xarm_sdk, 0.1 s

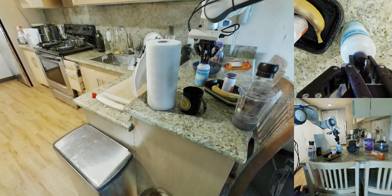R 689 -122 144, 3 -16 -99, 98 20 0, 27. Camera 266 594 381, 69 -51 -52, -60 -80 -2
arm.set_servo_cartesian([689.5, -122.1, 144.3, 180.0, 9.6, 101.5])
arm.set_gripper_position(261)

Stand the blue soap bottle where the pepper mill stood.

arm.set_servo_cartesian([696.1, -128.1, 172.8, 180.0, 9.6, 101.5])
arm.set_gripper_position(0)
